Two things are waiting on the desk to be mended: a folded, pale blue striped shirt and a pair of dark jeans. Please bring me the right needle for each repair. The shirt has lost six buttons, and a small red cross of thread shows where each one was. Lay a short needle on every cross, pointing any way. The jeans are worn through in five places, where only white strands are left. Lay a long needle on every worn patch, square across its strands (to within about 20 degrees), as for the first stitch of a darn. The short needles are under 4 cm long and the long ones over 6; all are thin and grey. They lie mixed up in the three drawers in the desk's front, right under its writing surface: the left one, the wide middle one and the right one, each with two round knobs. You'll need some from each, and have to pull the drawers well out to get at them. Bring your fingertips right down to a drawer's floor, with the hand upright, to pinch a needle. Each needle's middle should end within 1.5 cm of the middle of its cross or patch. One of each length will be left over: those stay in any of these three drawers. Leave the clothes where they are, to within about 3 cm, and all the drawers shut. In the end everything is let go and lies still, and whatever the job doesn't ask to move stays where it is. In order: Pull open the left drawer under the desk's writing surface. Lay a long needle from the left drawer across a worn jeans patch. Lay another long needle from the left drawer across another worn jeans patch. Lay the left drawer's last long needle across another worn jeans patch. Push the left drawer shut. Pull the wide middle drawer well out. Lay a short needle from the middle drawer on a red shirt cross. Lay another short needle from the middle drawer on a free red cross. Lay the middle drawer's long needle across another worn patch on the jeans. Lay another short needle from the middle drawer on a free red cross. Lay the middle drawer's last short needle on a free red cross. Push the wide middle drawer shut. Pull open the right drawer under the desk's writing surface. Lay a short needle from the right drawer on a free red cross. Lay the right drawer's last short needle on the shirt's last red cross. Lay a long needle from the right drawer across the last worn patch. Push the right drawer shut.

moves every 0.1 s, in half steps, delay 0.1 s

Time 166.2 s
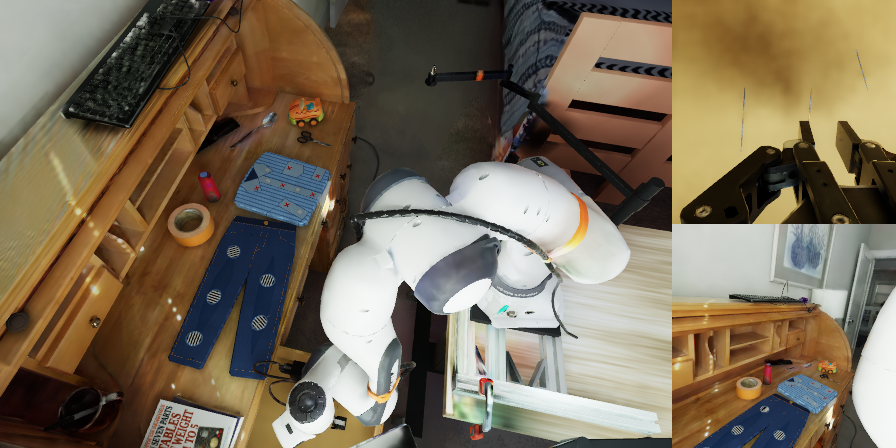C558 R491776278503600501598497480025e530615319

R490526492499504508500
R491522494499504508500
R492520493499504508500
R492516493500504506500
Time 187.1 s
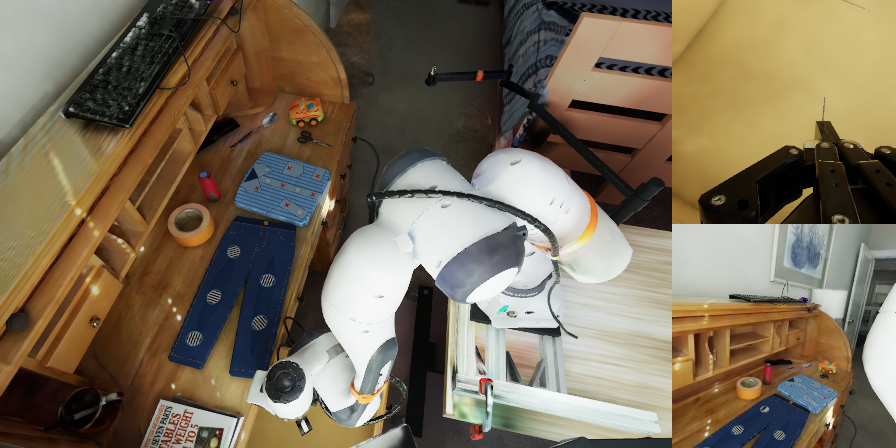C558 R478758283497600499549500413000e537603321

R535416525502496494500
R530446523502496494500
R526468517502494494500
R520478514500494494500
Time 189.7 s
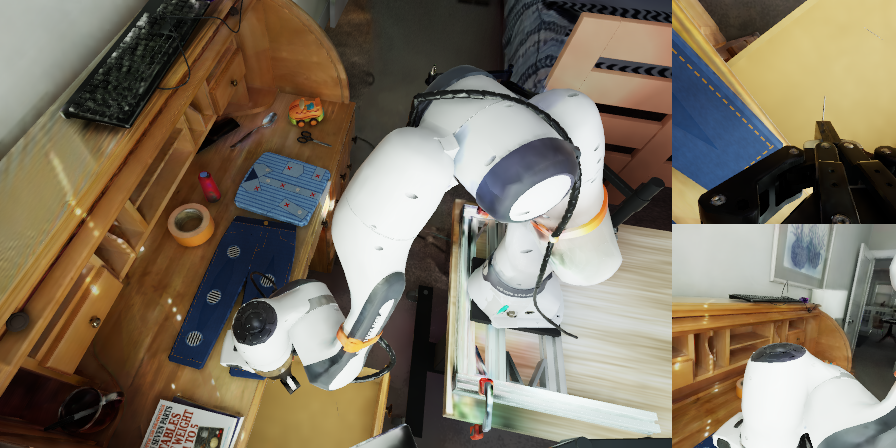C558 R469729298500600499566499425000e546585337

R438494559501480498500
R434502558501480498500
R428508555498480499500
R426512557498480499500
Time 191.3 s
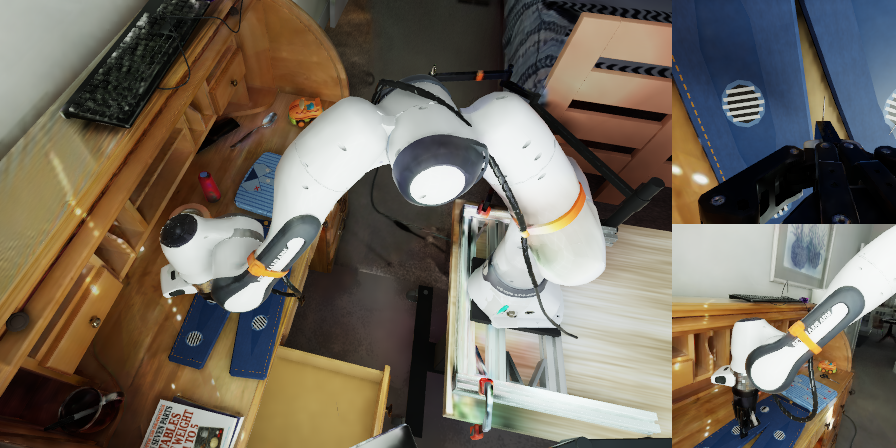C558 R432730339501600498590498456000e531602353

R443510535504486501500
R445510536504486501500
R454508529504490501500
R463516522502492501500
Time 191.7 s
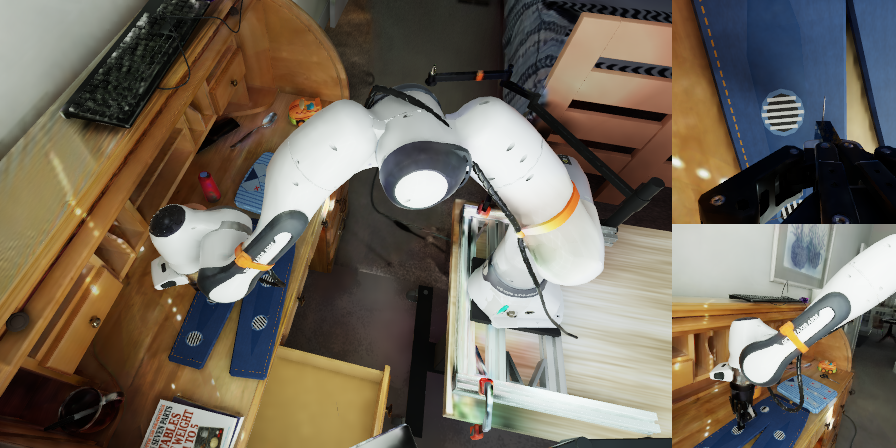C558 R426732344501600498592499461000e529607355

R471522514502494501500
R476524512
R478524511
R478522511
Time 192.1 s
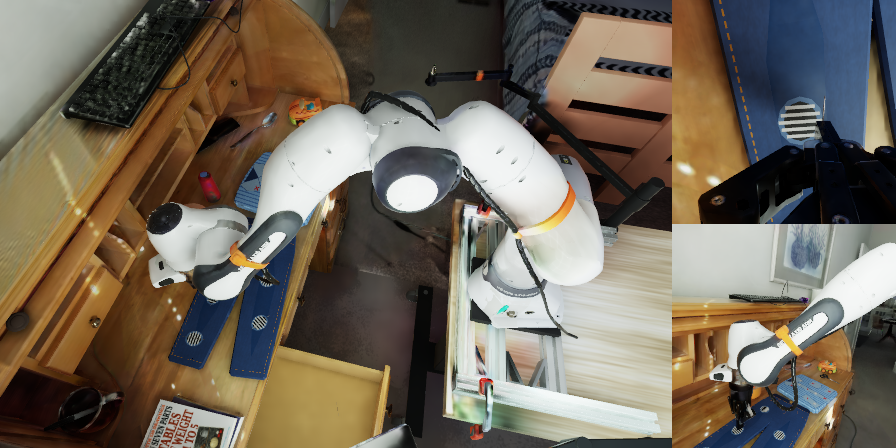C558 R424735345501600498592498462000e527611356

R478518511504496501500
R478518511504496501500
R481516510504496501500
R481510510
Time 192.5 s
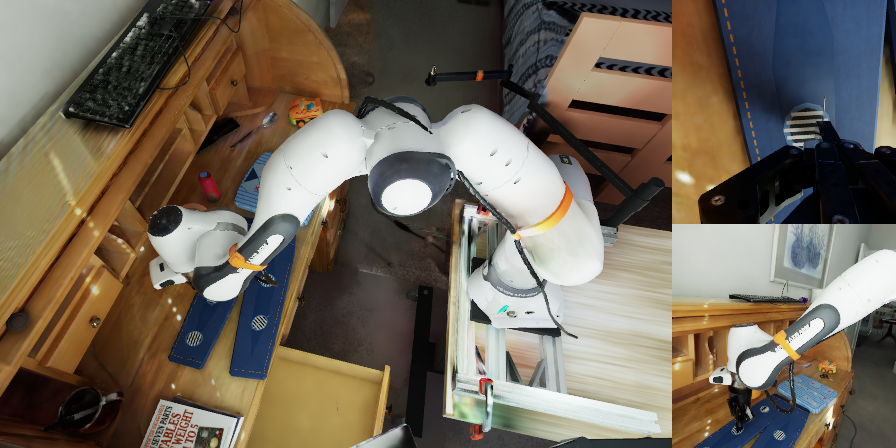C558 R423738345501600498593498463000e526613356

R484506509
R484502509
R486500507
R486498507
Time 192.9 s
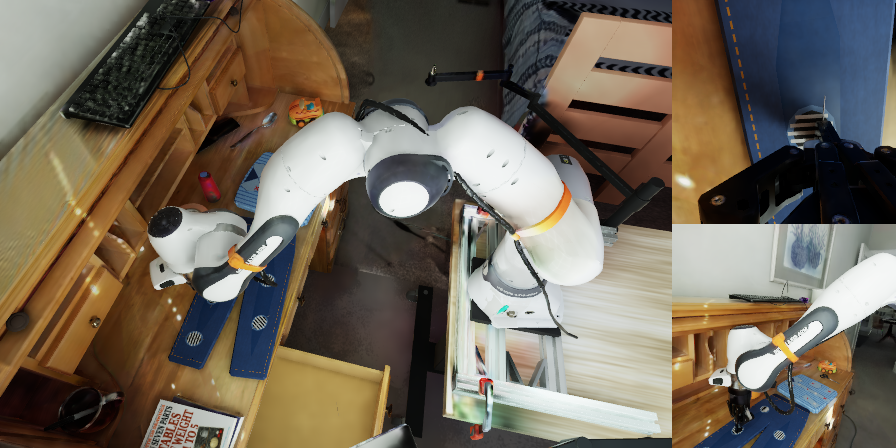C558 R423739346501600498593498463000e525615356

R486498507
R490500504
R493500501
hold
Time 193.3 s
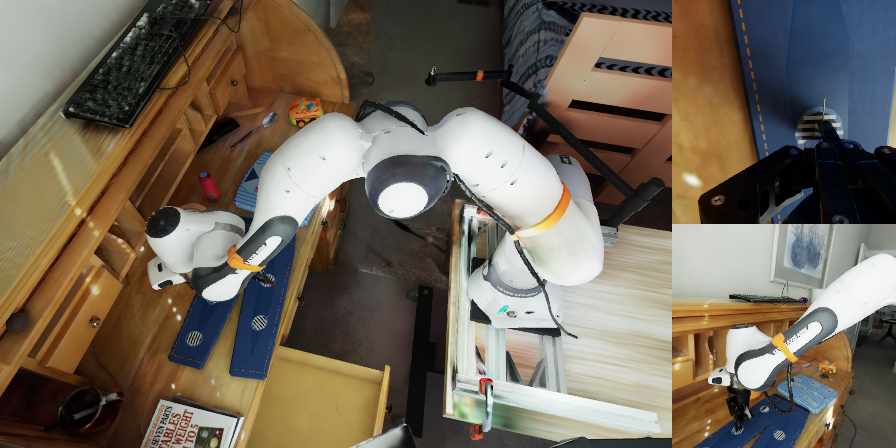C558 R421738347500600499593499464000e525615356

hold
hold
hold
hold
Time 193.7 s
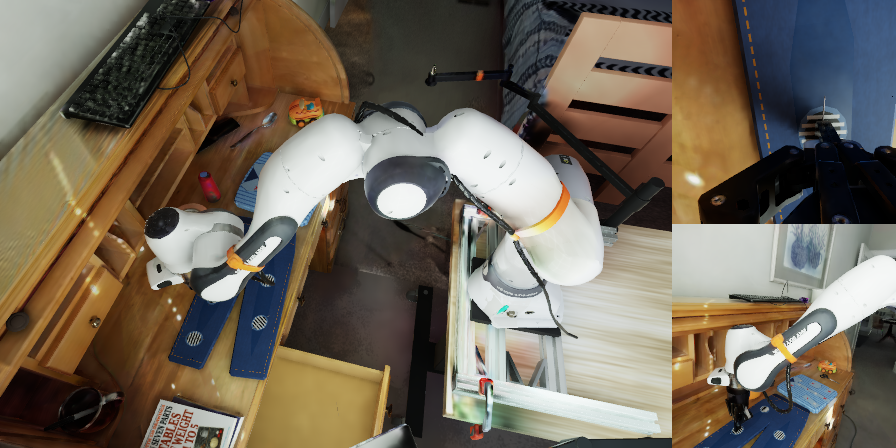C558 R421738347500600499593499464000e525616357

R502500501500502500515
R502502501502502501515
R502490501502502501511
R503478499
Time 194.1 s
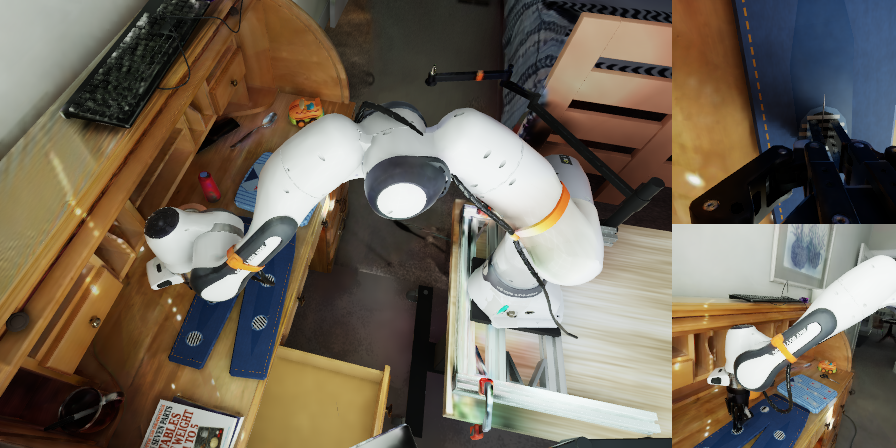C558 R421738347500600499593499464015e525616357

R522460487500508500500
R546442477498518499500
R574448465497524497500
R599458458495528496500
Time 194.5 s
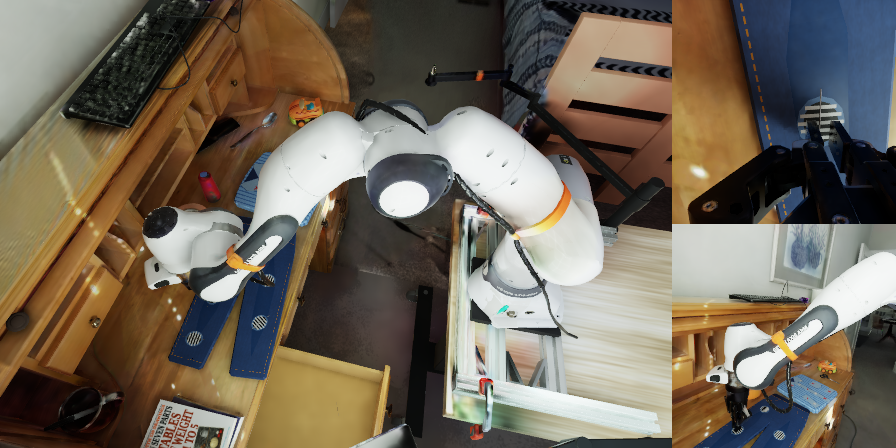C558 R422735344500600499591499458014e526612356

R613472455494530498500
R617482454494530500500
R619486455496532500500
R617486456496532500500
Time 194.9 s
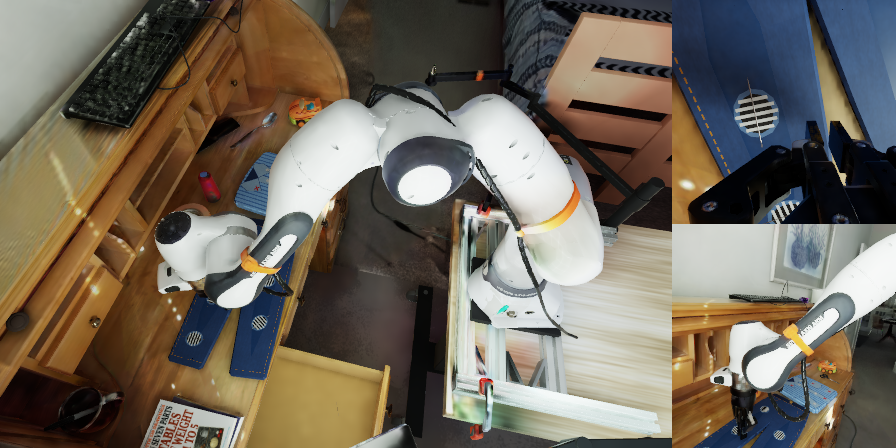C558 R435733337503600496584496446014e531603355

R617484456496532500500
R617484456496532500500
R613482459495532502500
R613482459497534503495
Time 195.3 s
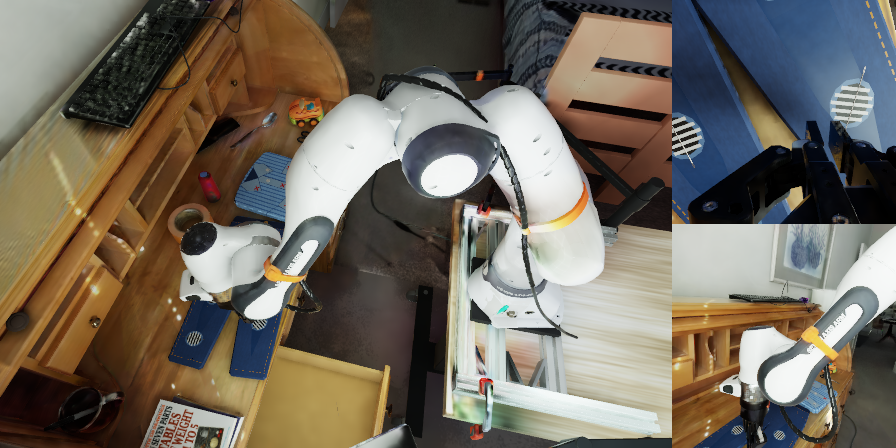C558 R448734329504600493576492435014e536596353

R614482462497534501495
R614484464497534501500
R612484463497534501500
R611486465498534499500
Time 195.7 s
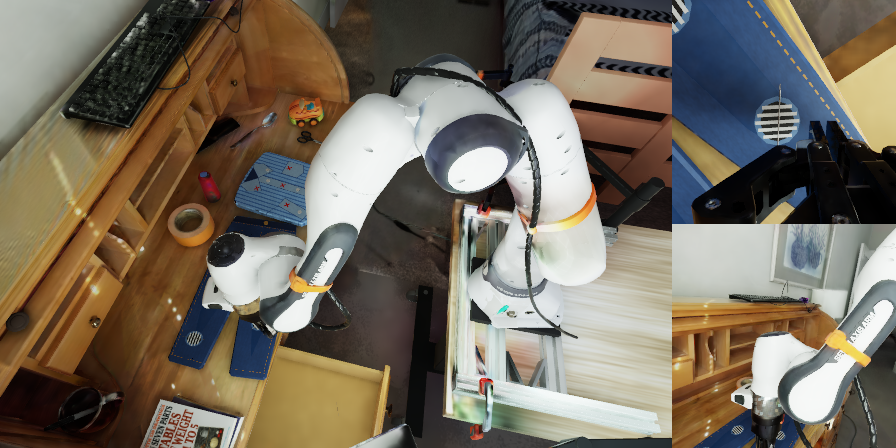C558 R459734322505599491567490426009e540590350

R610486466498534499500
R610488466499534497500
R610492468499536497500
R607492469500534496500
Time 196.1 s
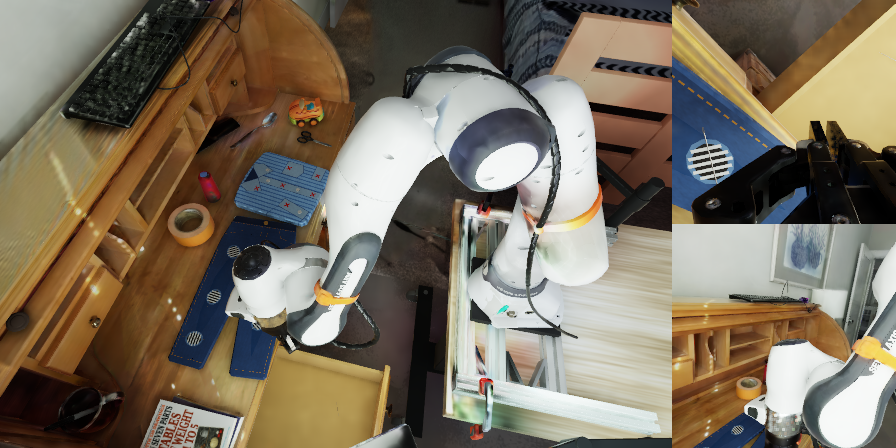C558 R475735314507599489553487416009e545585347

R607496469502534494500
R604498471503534493500
R602500472505534493500
R602502472505536493495
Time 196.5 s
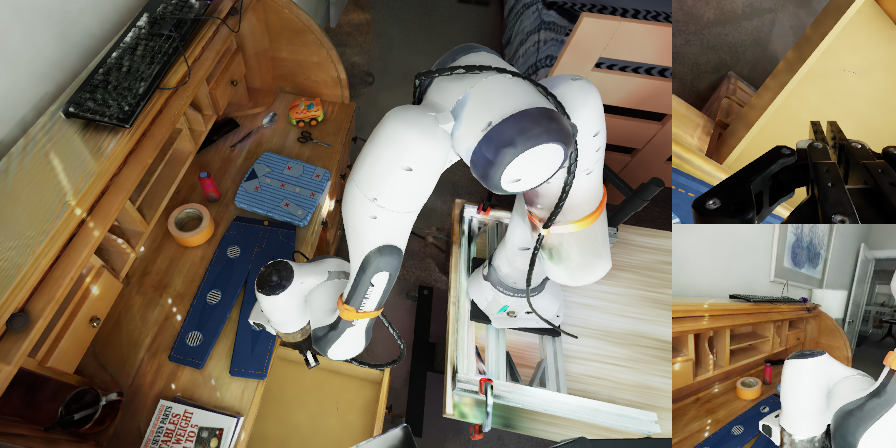C558 R488736307512599488540484410009e548583343

R602502472505536493495
R601502474506534491500
R601502474507534492500
R598502475507534492500
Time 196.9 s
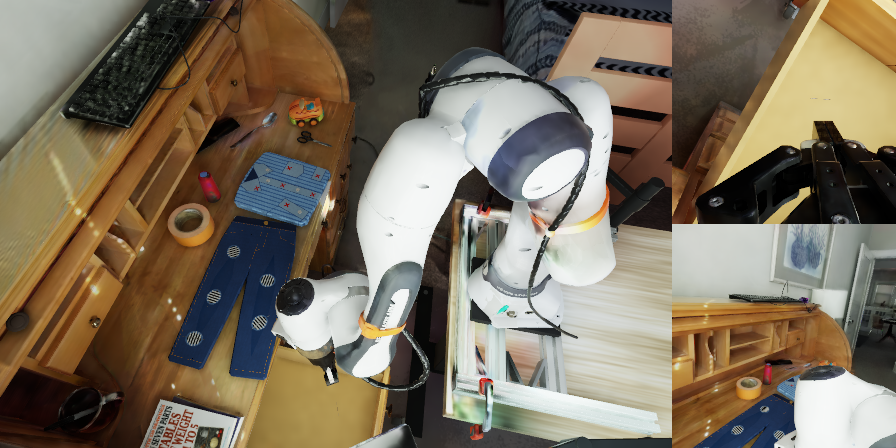C558 R500738301517598488527484405004e550582340

R597502474507534494500
R597502474507534492496
R598504477509534493496
R594504479509534493496
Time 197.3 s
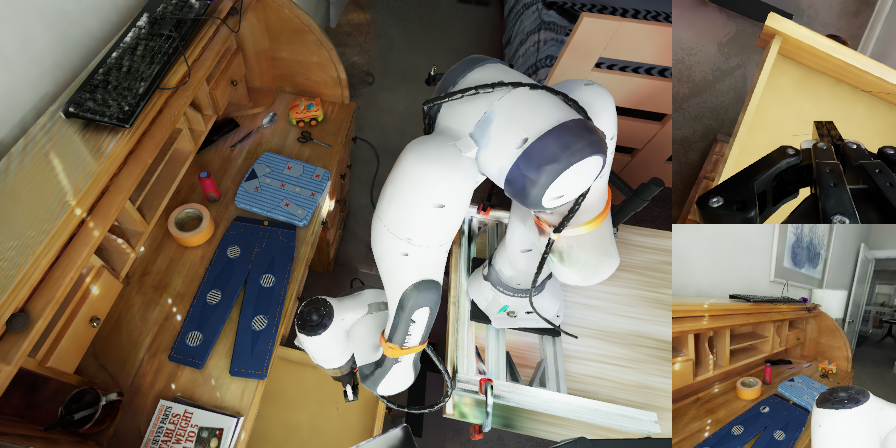C558 R515741293524596488510486402000e552581336

R594504479509534493500
R592504479509534493500
R592508479509534493500
R592510481511534494500
